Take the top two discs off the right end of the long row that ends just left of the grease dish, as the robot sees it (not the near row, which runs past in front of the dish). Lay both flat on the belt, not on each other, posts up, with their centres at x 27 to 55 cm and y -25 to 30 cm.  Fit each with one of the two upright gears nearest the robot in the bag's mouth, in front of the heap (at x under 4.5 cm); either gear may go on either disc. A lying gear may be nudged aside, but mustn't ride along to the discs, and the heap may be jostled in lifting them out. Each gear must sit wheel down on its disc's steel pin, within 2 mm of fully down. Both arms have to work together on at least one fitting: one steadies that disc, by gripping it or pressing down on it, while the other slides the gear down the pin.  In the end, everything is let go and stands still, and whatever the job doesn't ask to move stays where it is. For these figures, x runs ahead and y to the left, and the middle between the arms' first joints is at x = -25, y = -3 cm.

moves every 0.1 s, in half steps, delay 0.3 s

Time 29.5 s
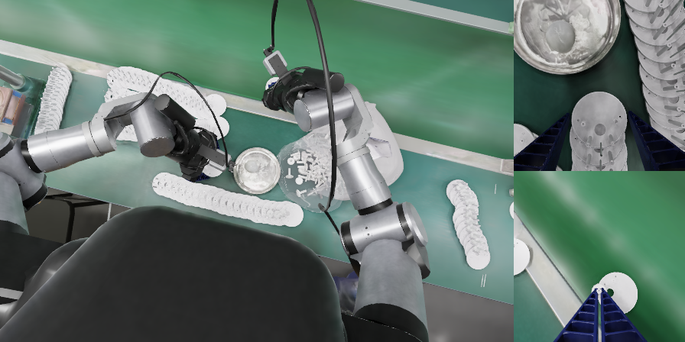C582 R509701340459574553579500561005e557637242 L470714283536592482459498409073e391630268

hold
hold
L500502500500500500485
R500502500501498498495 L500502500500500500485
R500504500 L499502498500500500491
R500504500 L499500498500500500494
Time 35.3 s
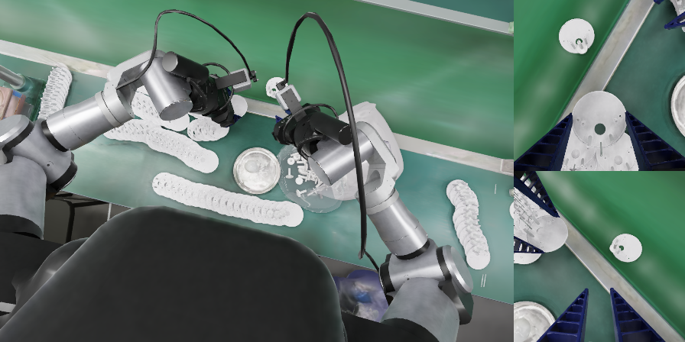C582 R515692317462575555582499558027e574638224 L487700323546587518532502405065e402630275

R524502429 L517516549501476498500
R514498459 L510512530499486498500
R514504459500502500500e506498455 L510514528499486498500
R519504447e510494437 L513522540501478498500
R525512431 L516524545501476498500e549516497
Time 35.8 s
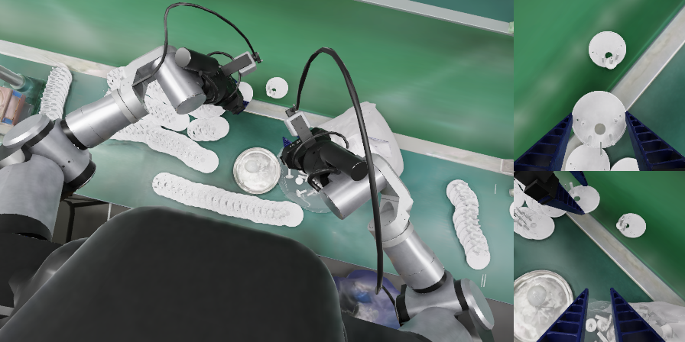C582 R520692301462575555582500557027e581637209 L491703334544585528549503413065e410632276

R516504460 L507516527499486498500
R516510460500502500500 L505518519499486498500
R521512449 L506526523499480498500
R527522433 L511530524499476496500
R516510460 L505518517501484498500
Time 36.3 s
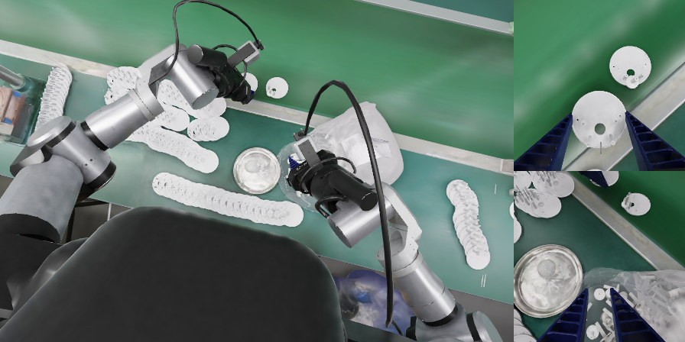C582 R524694289462575555583500556027e583634195 L494707343541584535563502422065e418635276

R517516464500504500500 L503520510501480498500
R525522456 L503526512501470496500
R519522462 L502522501499482498500
R515516479 L500516500
R517516485500502500500 L499514502
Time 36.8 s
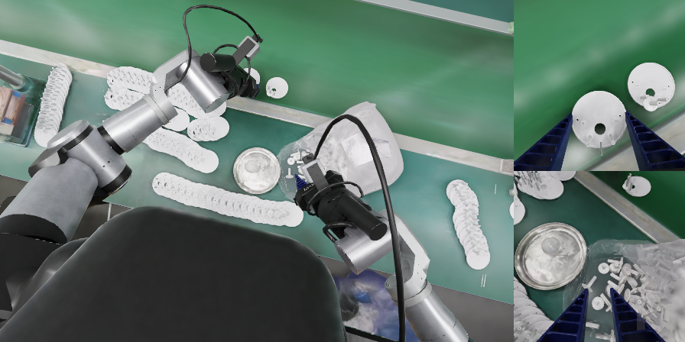C582 R529698277463574556584500555027e585629183 L496712349536582545577500436065e425637275

R515514486 L500510500
R507504496 L501504498
L503502497498500501514
L501502498498500501509
hold
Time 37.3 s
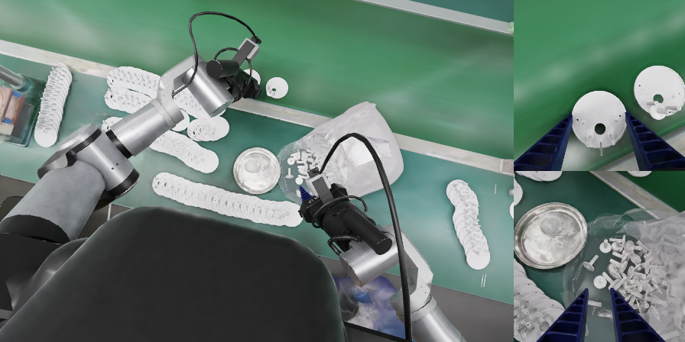C582 R532702271463575556584501554027e585626178 L496715350534582546580500441065e428638274

L499504498
L499504498
hold
L500496500
L500492500
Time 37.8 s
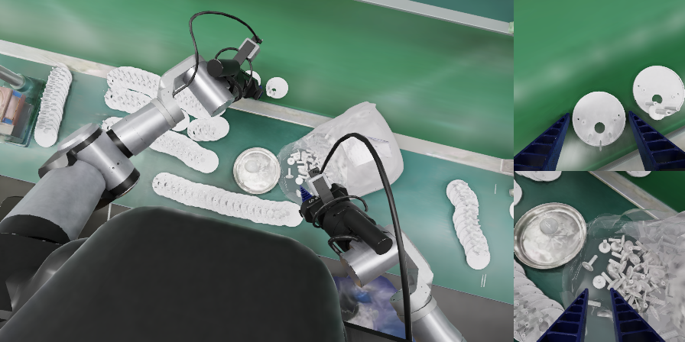C582 R532702272464574556584501554027e585626178 L496715350534582546580500441074e428638274

L502476499
L498468501
L501476502
L499482502
L498480501
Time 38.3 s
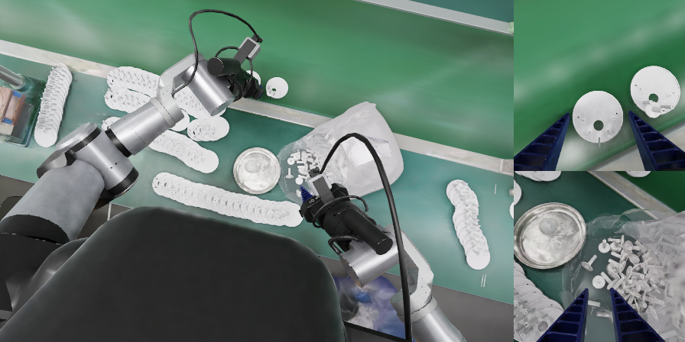C582 R533702272464574556584501554027e585626178 L496712349534582545580500440074e427637274

L499478502
L501482502
L501484502
L501482502
L501482502
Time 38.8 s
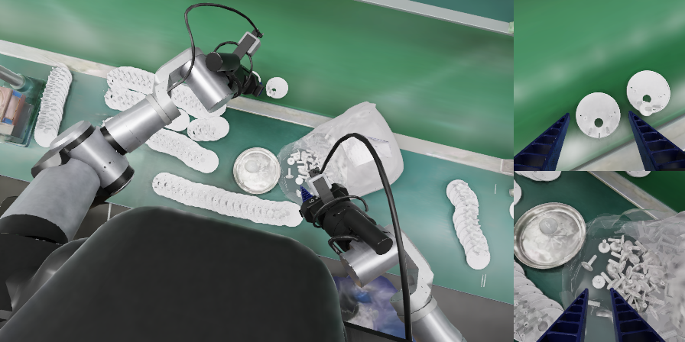C582 R533702272464574556584501554027e585626178 L496707349534582545580500440074e425637275

L499486504
L499492504
L499496502
hold
hold
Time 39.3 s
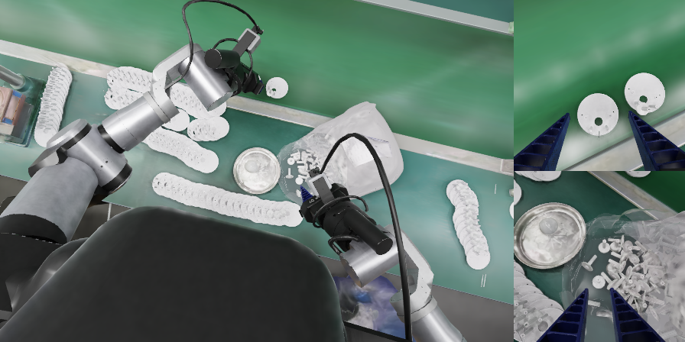C582 R533702272464574556584501554027e585626178 L496704349534582545580500440074e425636276

hold
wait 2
R494510508500500500489 L495502505495502495460
R486520518500500500489 L491504511489504491460
R486528518500500500493 L481504522489502491460
R489528513 L482504519487502491460
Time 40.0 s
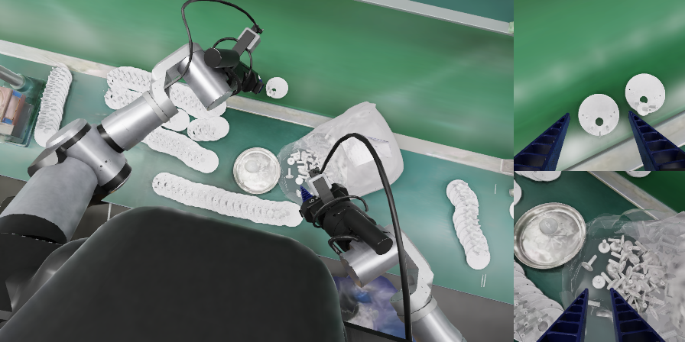C582 R532702272464574556584500554025e585626178 L496704349535582545580498440067e424636276

R493526506 L484504519487504491472
R497522503 L482502519487504489490
R500516500 L487502512471460479500
R498512501 L492502508455420471500
R498508501 L503504497451414466500
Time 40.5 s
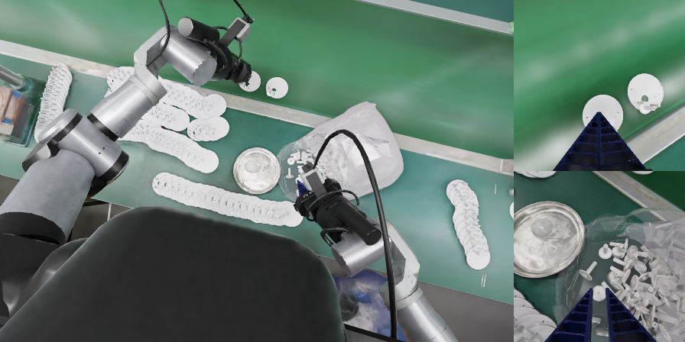C582 R530707275464574557584500554017e582631181 L494705352544583534577485438000e424632279

R498504499 L498504499451412466500
R498502501500500500483 L497506497449412466500
R498502501498500501483 L501502498449412466500
R498502499498500501495 L501504498472450483500
R498502499500500500495 L501504496495490497500
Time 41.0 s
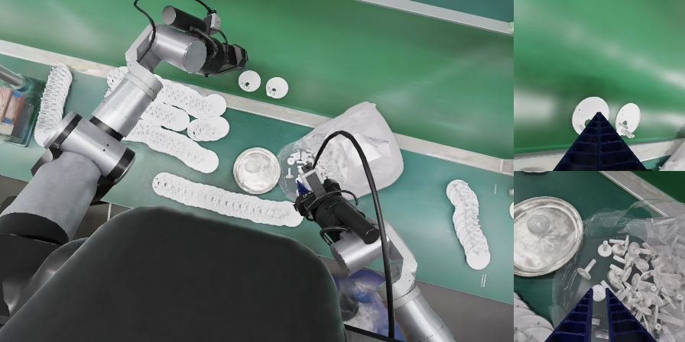C582 R530710275464574557584500554011e582632181 L492704354546583532584447515000e426633279

R499498496500500500495 L503500497
R497492497 L501504498
R497478490 L499504498
R497466488
R498476492
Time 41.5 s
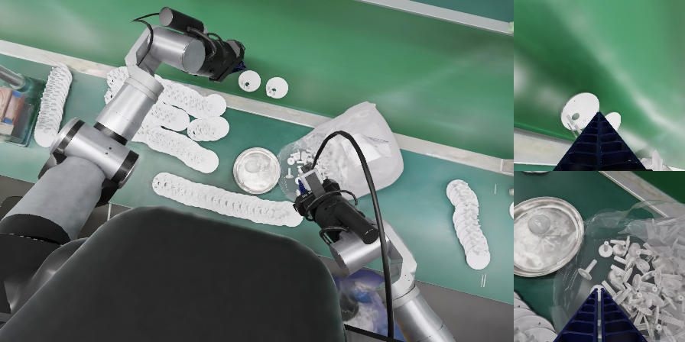C582 R530709275464574556584500554005e582632181 L492704355546583532568444547000e427635277

R499478498
R501478498
R500478500
R500482500
R502484499
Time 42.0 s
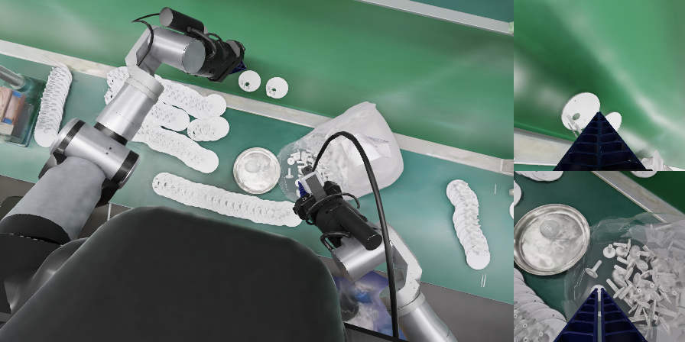C582 R529703273464574556584500554005e583630179 L492705354546583532568444547000e427635277

R501484498
R501484498
R500484500 Le491494506
R500490500 Le491494506
L497498503
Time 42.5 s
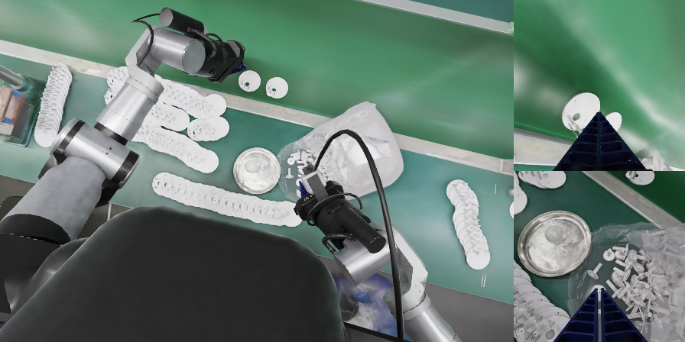C582 R529700273464574556584500554005e584628179 L492705354546583532568444547000e427635277

hold
hold
hold
hold
hold
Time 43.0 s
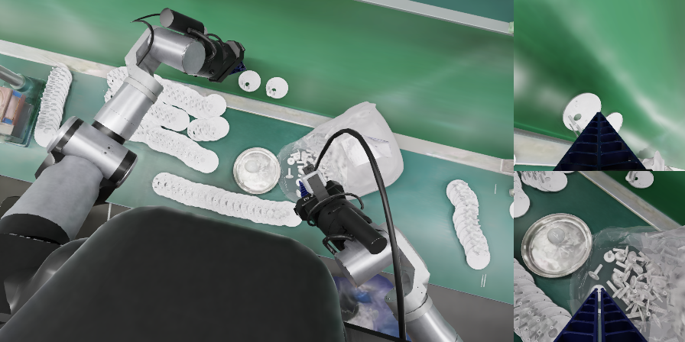C582 R529698273464574556584500554005e584628178 L492705354546583532568444547000e427634277

hold
hold
R487492520 L501512502
R472484541500496500495 L501524502
R460480559 L499530496
R463486562500496500495 L501526496
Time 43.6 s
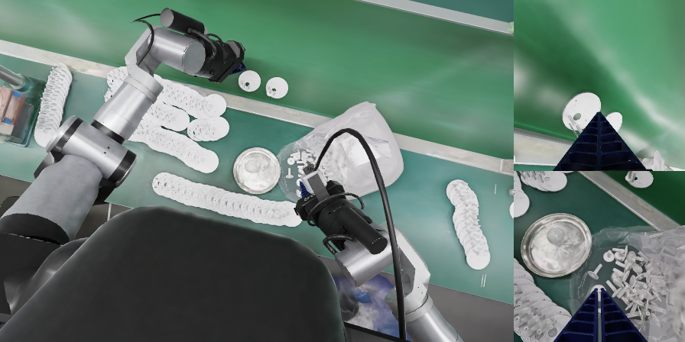C582 R529698273464575556584500554005e584628180 L492705355546583532568444547000e427634277

R466490559 L501522498
R469492562500496500495 L501518498
R469496562 L501516498
R469496569502496499495 L501514498
R477500546 L501510498
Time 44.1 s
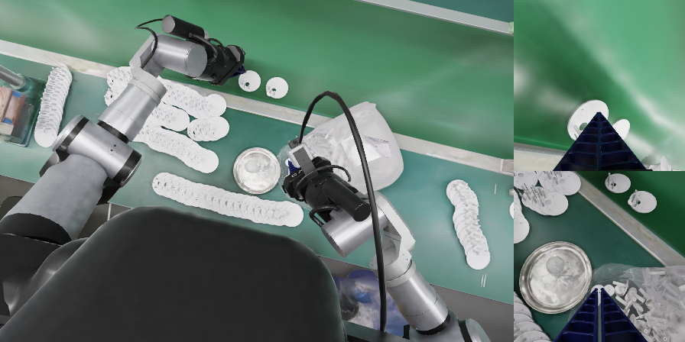C582 R520694287462575555583500556005e580637194 L492711355546583532568444547000e429634278

R477502546 L501508498
R471504555500496500495 L501506498
R467500569 L501506498
R480504549 L502504499
R477506546500496500495 L503504497
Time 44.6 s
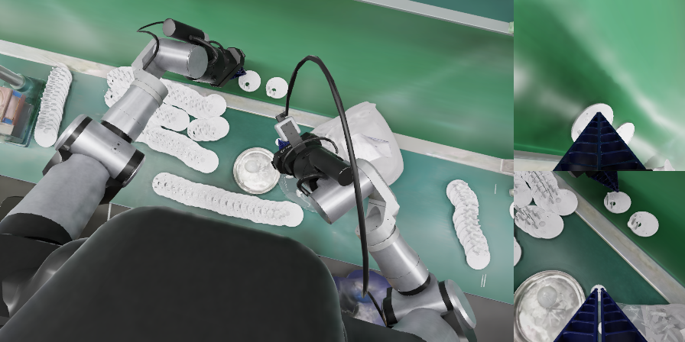C582 R515694299462575554582500558005e576641208 L492713355546583532568444547000e430634278

R473508555 L501504498
R469504569 L501506498e496494507
R477506546499498498495 L501506498e496492507
R475508546499496498495 L496506499
R470512556 L498506499
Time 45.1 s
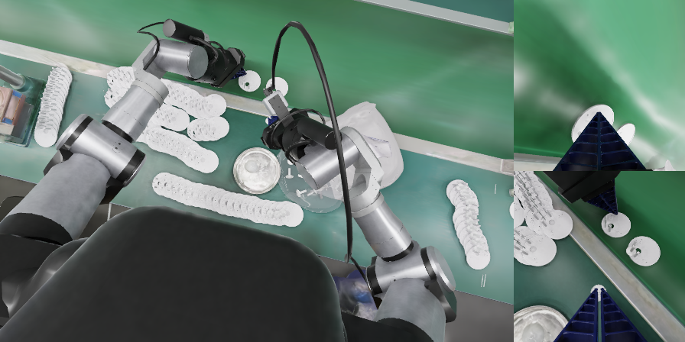C582 R507694316460574553580500560005e568642224 L492714355546583532568444547000e431633278

R467510563500496500495 L498506499
R477508544 L499504498
R481508536 L499504498
R479510530500498500495 L499506498
R481508528 L499506498
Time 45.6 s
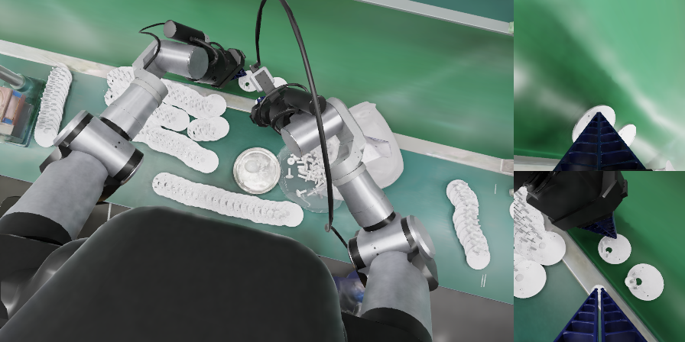C582 R501696329459575552579500562005e560640236 L492715355546583532568444547000e430633279

R485508523500498500495 L499506498
R486506518 L499506498
R491504513 L499506498
R491504511502496499495 L499506496
R489504511 L499506496
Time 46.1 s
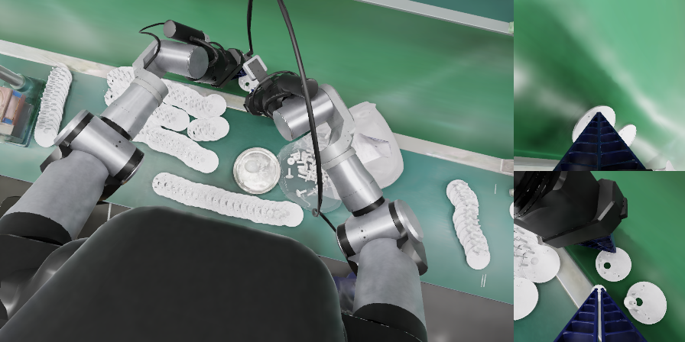C582 R497698336458575551578501563005e555638243 L492715355546583532568444547000e431632279

R489504511e499486519 L499506496
R487504512500496500495e499484519 L499506496
R494504510 L499506496
R497502505 L499506496
R494500502 L499506496
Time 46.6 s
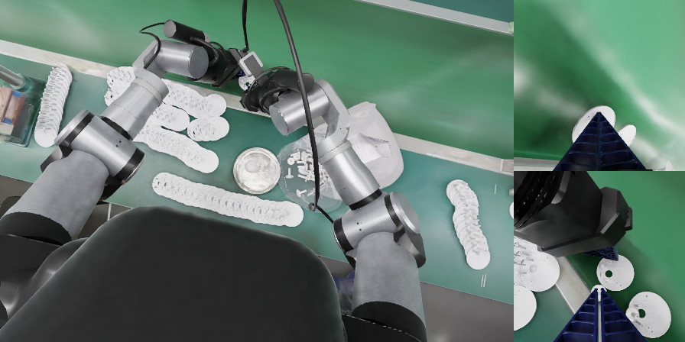C582 R494699339457574551577501564005e553636246 L492715355546583532568444547000e431632279

R496500501 L499506496
R496500501 L499506496
L499506496
L499506496
L499504496
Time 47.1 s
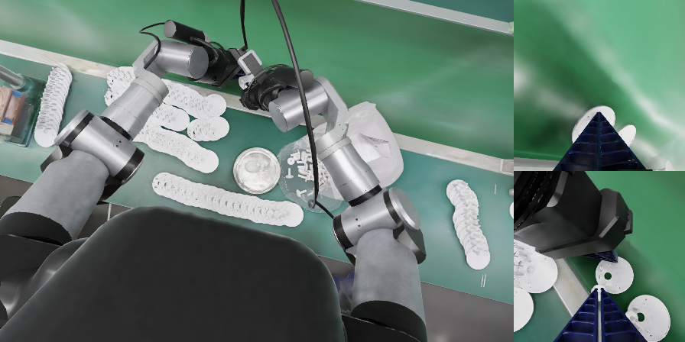C582 R494700340457575551576500565005e552635248 L492715355546583532568444547000e431632279

L499504496
L499506496
L499506496
L499504496
L499504496
L499506496
L499506496
L499504496
R494500508501500498495 L499504496
R488500516 L499506496
R488500516501500498495 L499506496
R495500512 L499504496
R494502510503500497495 L499504496
R492504510 L499506496
R492506508501502498495e499486513 L499506496
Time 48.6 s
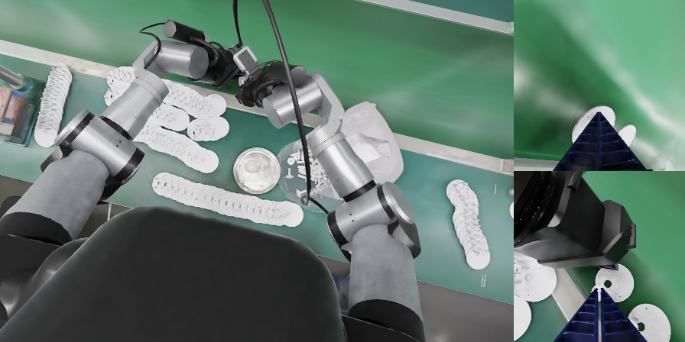C582 R492700342458575551576499565005e549634250 L492715355546583532568444547000e431632279

R497504505e506486513 L499504496
R504506501 L499504496
R506506500 L499506496
R504504501 L499506496
L499504496
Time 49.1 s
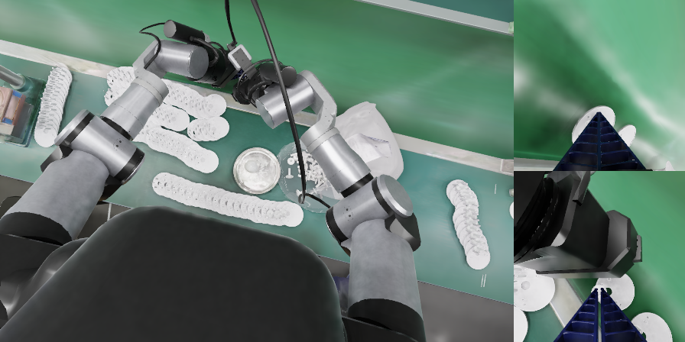C582 R489700344459574553576496565005e548632252 L492715355546583532568444547000e431632279

L499504496
L499506496
L499506496
L499504496
L499504496
L499506496
L499506496
L499504496
L499504496
L499506496
L499506496
L499504496
L499504496
R499502498 L499506496
R499504498 L499506496
R499504498 L499504496
R499504498 L499504496
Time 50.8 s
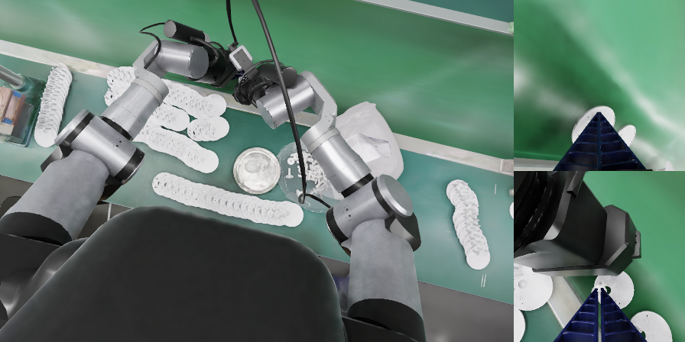C582 R490701344459575553576496565005e548632252 L492715355546583532568444547000e431632279

R498506499e506490507 L499506496
R498506499e506490509 L499506496
R504504501 L499504496
R502504501 L499504496
R502504501 L499506496
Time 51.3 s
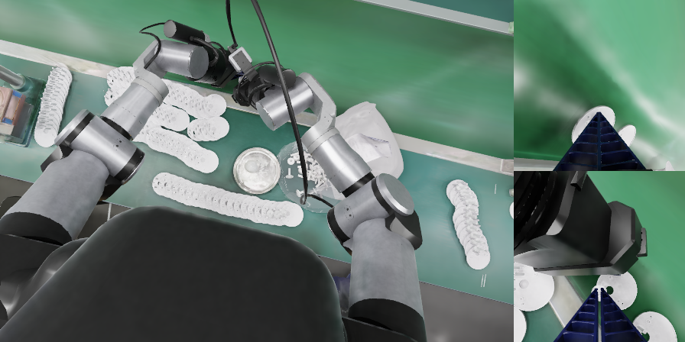C582 R489702344459574553576496565005e548631252 L492715355546583532568444547000e431632279

R500504500 L499506496
R500506500 L499504496
R499508498 L499504496
R499508498e504492507 L499506496
R500504500e506490507 L499506496
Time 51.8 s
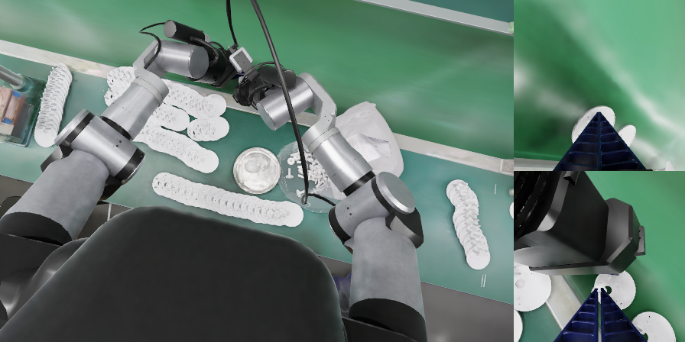C582 R490703344459574553576496565005e549631253 L492715355546583532568444547000e431632279

L499504496
L499504496
L499506496
L499506496
L499504496
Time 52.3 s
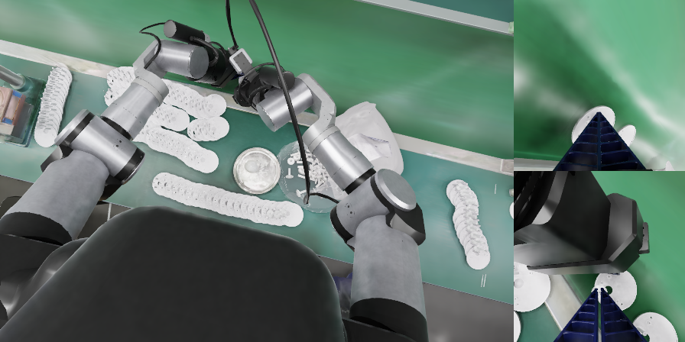C582 R490704344459574553576496565005e549630254 L492715355546583532568444547000e431632279

L499504496
L499506496
L499506496
L498504494
L498504494
L499506496
L497506497
L497504497
L497504497
L497504497
R500506500499500502495 L497504497
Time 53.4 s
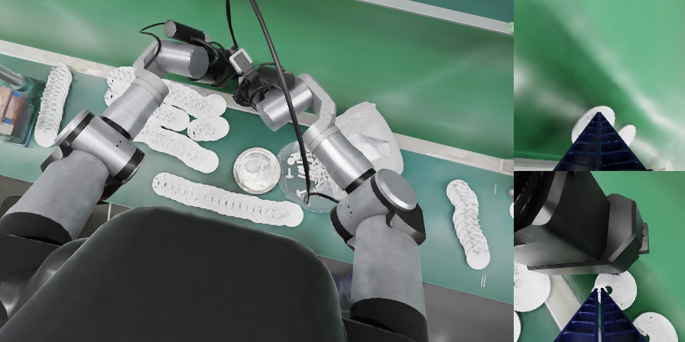C582 R490704344459575553576496565005e549630254 L492715355546583532568444547000e431632279

R500512500495500505495 L497504497
R500518500495500503495 L497504497
R502520499495500503495 L497504497
R500520500 L497504497
R500518500 L497504497
R500514500 L497504497
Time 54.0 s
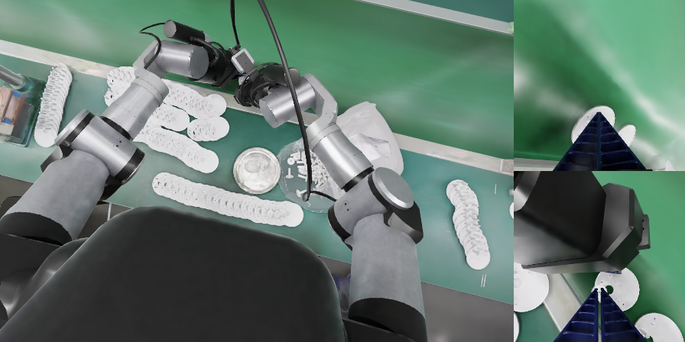C582 R490706344457575551576500565005e547629254 L492715355546583532568444547000e431632279

R500510500 L497504497
R500506500 L497506497
Re503494505 L497506497
R500502500500500500514e505494505 L497504497
R500500500501498498508 L497504497
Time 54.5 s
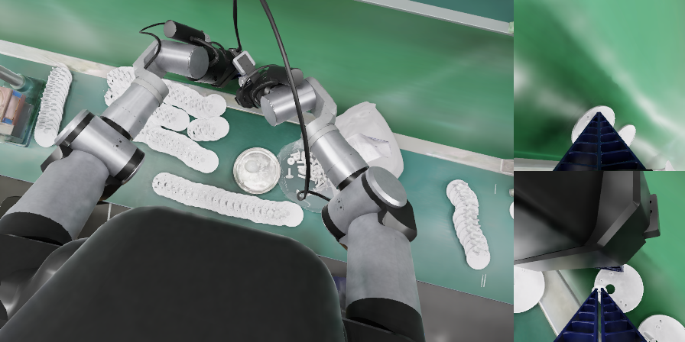C582 R490710344457575550576501565005e545630255 L492715355546583532568444547000e431632279

L497504497
L497504497
L497504497
L497504497
R498496499 L497496495
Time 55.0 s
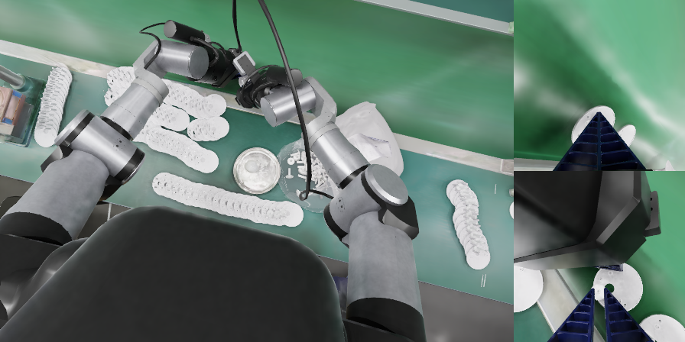C582 R490710344457575550576500565013e545629255 L492715355546583532568444547000e431632279

R500492500 L497486495
R505476495 L490466494
R510462491 L486448495
R521448478 L473436485502502499540
R532442466 L460428474501502498540
R546440456501500502540 L450428470504502499539e411498478
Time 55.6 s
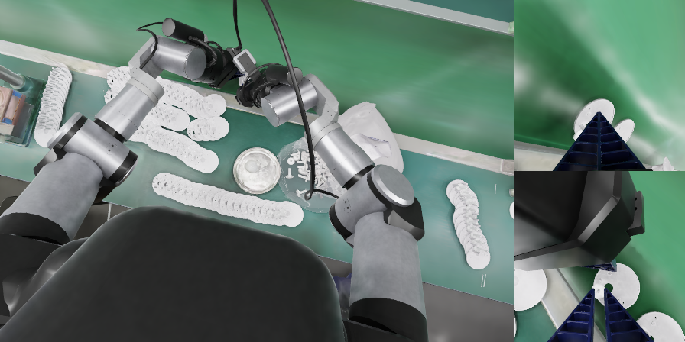C582 R491706344457575550576500565013e550628254 L490711353546583531568445548000e425634278

R550442449501498502540 L447432467502500499520e415494477
R549456452500498500540 L459450470502502499507
R537468461500500500525 L472466481
R530478467500500500512 L479476485
R526484474 L483478490
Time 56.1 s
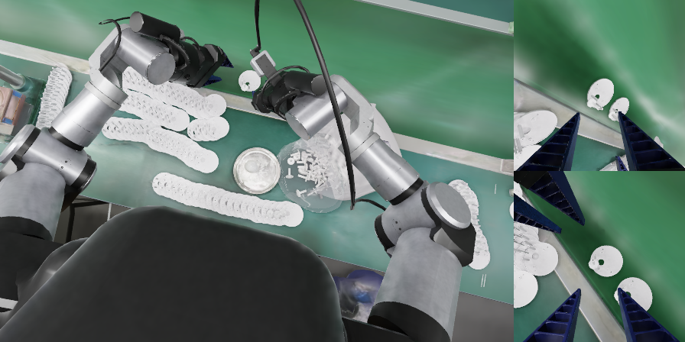C582 R502692334457575550576500565051e568625248 L478695346546583531568445548049e407634273

R521488480 L491486496
R516492483 L500492500
R515494486 L502496499
R513494486 L500496500
R511494489 L501496502
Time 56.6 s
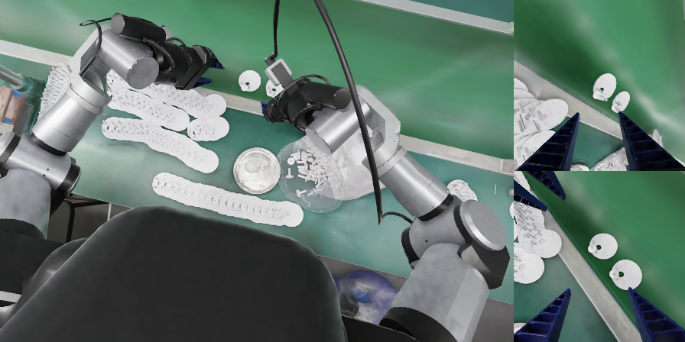C582 R510687327457575550576500565069e578623242 L474691343546583532568444547050e400634270

R510496491 L501494502
R510496491 L501496502
R511496489
R507498494
hold
